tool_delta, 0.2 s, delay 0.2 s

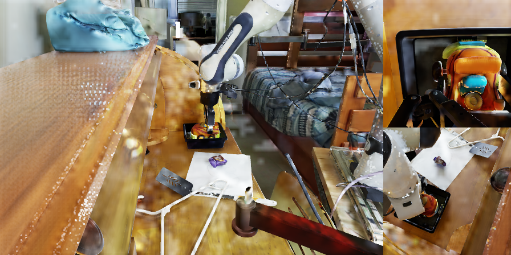R 71 452 1060, 0 100 -1, 8 -1 -100, 66. Camera 512, 0 39 92, 100 0 0

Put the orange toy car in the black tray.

R496494509501500500460
